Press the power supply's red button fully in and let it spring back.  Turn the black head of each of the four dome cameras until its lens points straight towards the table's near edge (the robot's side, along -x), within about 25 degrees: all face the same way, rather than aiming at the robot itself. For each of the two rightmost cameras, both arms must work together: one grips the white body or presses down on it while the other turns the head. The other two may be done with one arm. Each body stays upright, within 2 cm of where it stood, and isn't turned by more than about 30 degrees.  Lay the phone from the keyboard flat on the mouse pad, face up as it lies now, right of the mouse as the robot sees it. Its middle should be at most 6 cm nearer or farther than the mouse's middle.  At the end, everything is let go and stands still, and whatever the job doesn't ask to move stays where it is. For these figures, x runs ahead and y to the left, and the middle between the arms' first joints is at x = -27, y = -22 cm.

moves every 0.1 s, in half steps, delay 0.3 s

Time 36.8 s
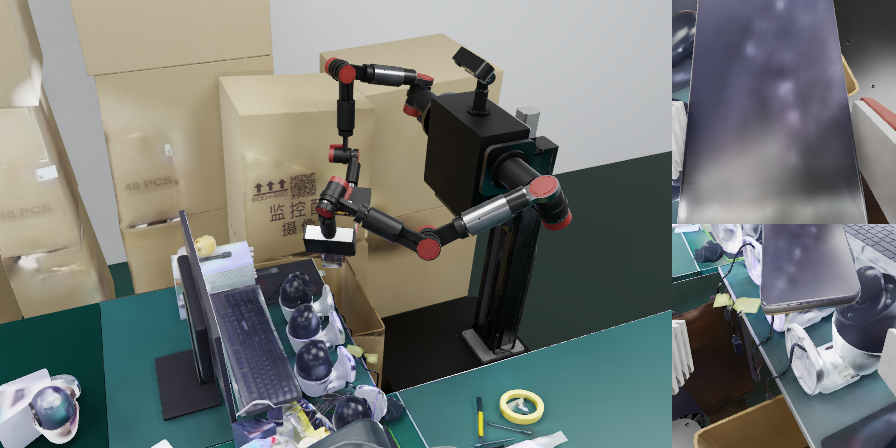C535 R506777636485545412401499517070e508674716 L499776605507588547599500485056e560733562

hold
hold
R492498476
R484498450500496500500
R482500436
R484502433
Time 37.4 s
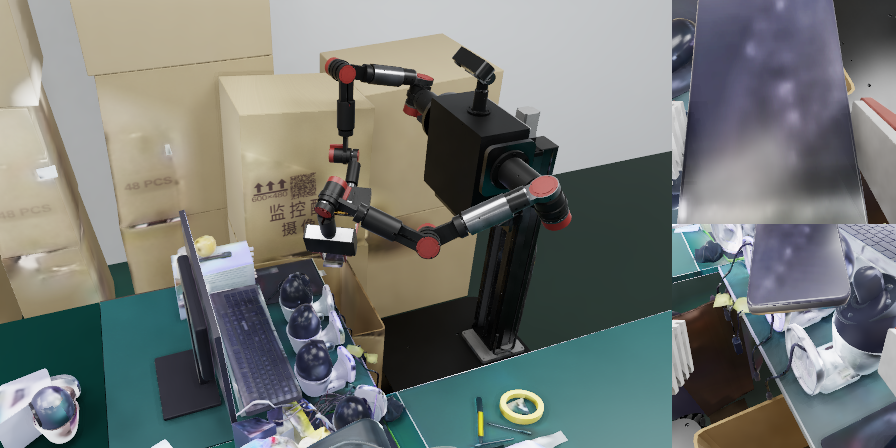C535 R506777636485545412401499517070e508674716 L500776605509587548598499482056e559732562

R490504444500498500500
R493508453e498520489
R495508466e496518492
R497506478
R498504487499500497460
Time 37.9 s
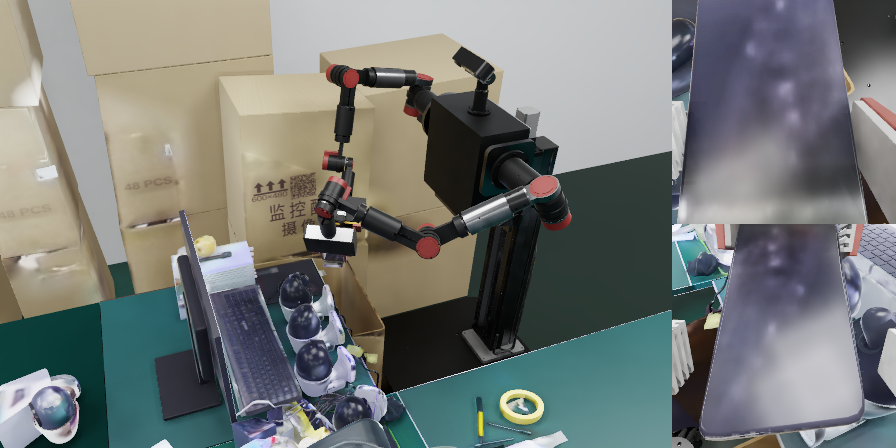C535 R502777619486545412401499515070e511677710 L500776605509587548598499482056e559732562

R501502496499500497460
R502500501500500500460
R500500500500500500460
R500500500500500500460
R500500500500500500460
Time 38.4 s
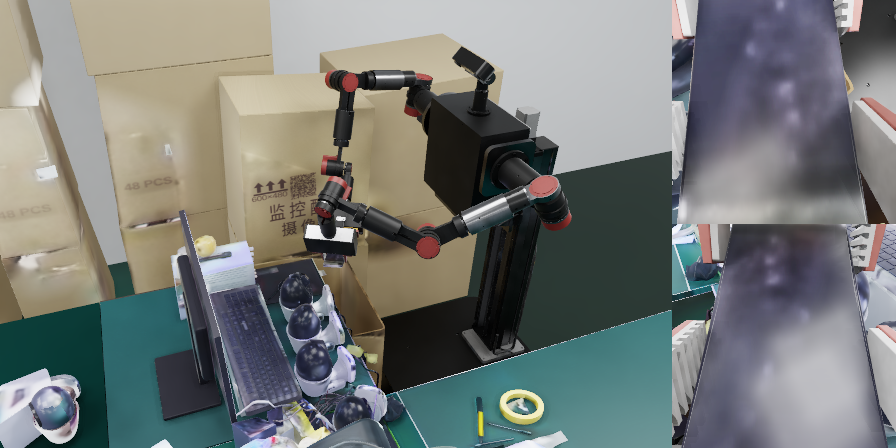C535 R502779615487545412401500515056e510679708 L500776605509587548598499482056e559732562

hold
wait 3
L500500500500500500515
L500500500500500500515
L500500500500500500512
hold
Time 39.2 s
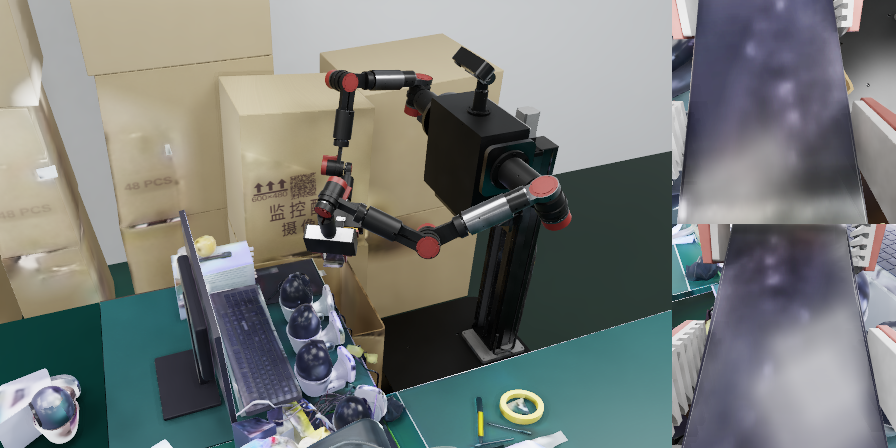C535 R502779615487545412401500515056e510679708 L500776605509587548598499482057e559732562

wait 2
R488506521507508498490 L498478489
R478510543512518496490 L495456477499502502500
R466516571517532493490 L486458478494518517500
R455522592520542490490 L479468482490532528500
R446530598519548490490 L478484490486536529500
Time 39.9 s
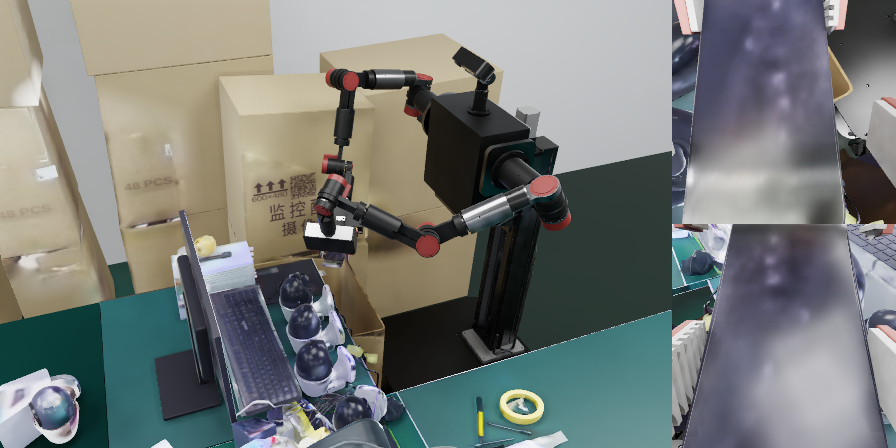C535 R501779617484548414402501519056e511678708 L500773604509587548598500482070e559730562

R442536596517550493490 L480496497486538529500
R440546591515550495490 L480504502484540528500
R438552584510550495490e498524482 L482510502482540527500
R437562577506550496490e487544483 L482514504482540526500
R434570572504548495490 L482520504481540523500e502518518
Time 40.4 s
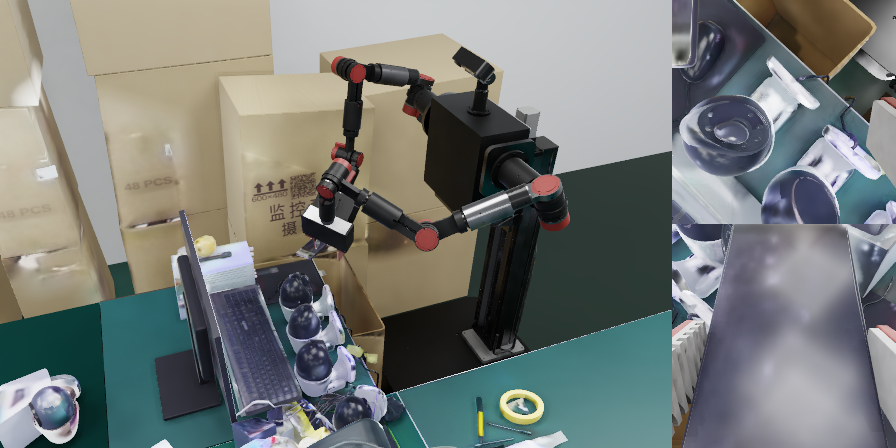C535 R486788642456564437419502558056e515672707 L495767601500593536585519450070e558726561

R439578563503546499490 L480528502481540523492e502524518
R444584556501544503490 L482538504479540522492
R465590539499532504490 L482548504478540520491
R477592522498522506490 L482554502477542517493
R492584512498514506490 L485550501478538515491
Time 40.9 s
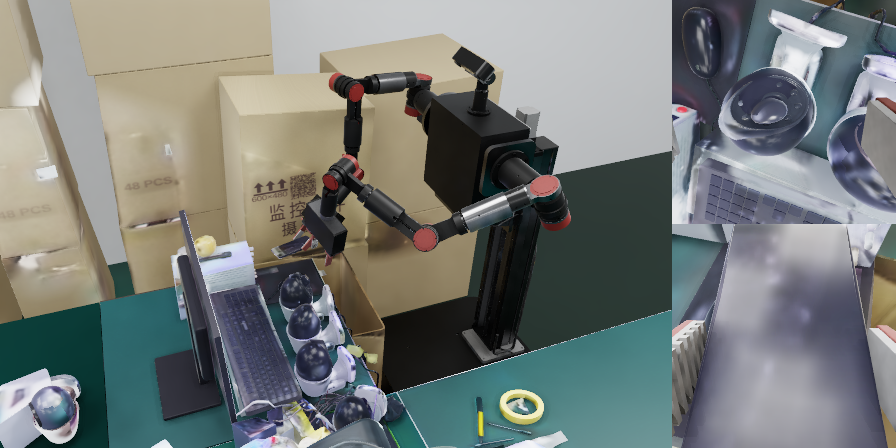C535 R469806662435567465453501589056e514686700 L489772602488597521552524418065e558729564

R499572504499508504490 L484544503480532514493
R501558503 L489534502486524510491
R499544502499502502490 L493526502489518507493
R500530500 L496514501495510502500e504514512
R504522501 L500504500e504512514
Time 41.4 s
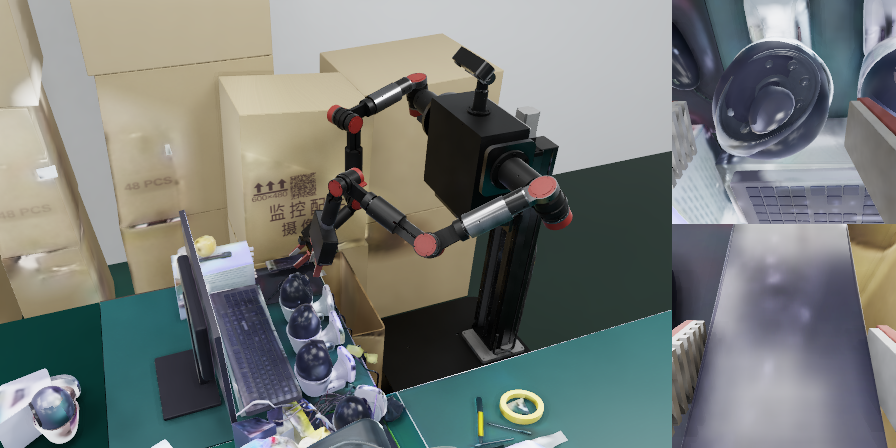C535 R464828666427564475469501595056e514709696 L484785603478597507517511402052e559734565

R500510500500500500515
R500504500500500500515
R499502502501502498511
hold
hold
